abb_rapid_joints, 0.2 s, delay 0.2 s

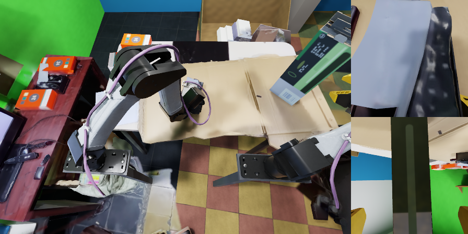R joints -63 151 117 -85 -55 57, 304 -581 199, 61 62 -50, -71 71 1, 93. L joints -53 143 54 36 -29 -30, 322 -19 51, 71 -15 -69, -22 -97 -2, 86. Camera -86 0 737, 42 5 -91, 4 -100 -4
T_ROB_R: MoveAbsJ [-63.0,151.2,117.0,-85.0,-55.3,56.7], vmax, fine, tool0;
T_ROB_R: g_MoveTo 92.6;
T_ROB_L: MoveAbsJ [-53.0,142.6,54.4,36.5,-28.6,-29.7], vmax, fine, tool0;
T_ROB_L: g_MoveTo 86.4;

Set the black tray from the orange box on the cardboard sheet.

T_ROB_R: g_MoveTo 93.0;
T_ROB_L: MoveAbsJ [-53.0,147.2,56.7,42.0,-32.3,-30.0], vmax, fine, tool0;
T_ROB_L: g_MoveTo 76.1;
